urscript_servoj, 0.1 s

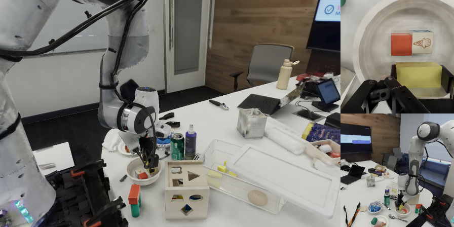R joints 10 42 1 -139 -25 180 36, 405 126 52, -3 1 -100, 2 100 1, 60. Camera 131 -511 636, 46 77 -44, 86 -52 -1
servoj([0.1741, 0.7347, 0.0188, -2.4326, -0.4397, 3.1374, 0.6293])
rq_move(80)

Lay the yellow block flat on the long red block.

servoj([0.0158, 0.4816, 0.1442, -2.5910, -0.4115, 2.9928, 0.6181])
rq_move(196)
